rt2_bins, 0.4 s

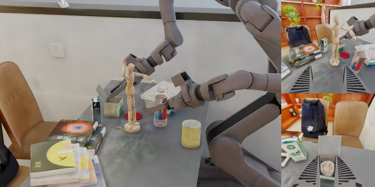R 587 -7 110, 75 0 -66, 0 -100 0, 49. L 373 315 185, 66 -56 -50, -64 -77 1, 99. Camera 363 1788 845, 5 -92 -38, -100 -5 0

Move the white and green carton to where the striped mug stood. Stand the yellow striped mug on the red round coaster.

0 161 123 168 134 153 124 204 128 128 128 128 128 128 43
